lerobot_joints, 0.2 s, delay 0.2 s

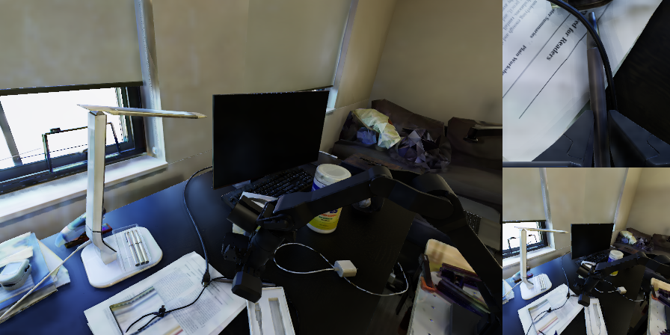R joints 19 138 99 -29 -5 -11, 501 189 20, 33 21 -92, 51 -86 -1, 7. Camera 242 549 558, 51 -73 -45, -79 -61 8
{"j1.pos": 19.0, "j2.pos": 138.2, "j3.pos": 99.5, "j4.pos": -29.0, "j5.pos": -5.2, "j6.pos": -10.8, "grip.pos": 8}

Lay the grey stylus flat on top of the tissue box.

{"j1.pos": 18.1, "j2.pos": 132.0, "j3.pos": 99.1, "j4.pos": -44.6, "j5.pos": -3.5, "j6.pos": -12.0, "grip.pos": 1}
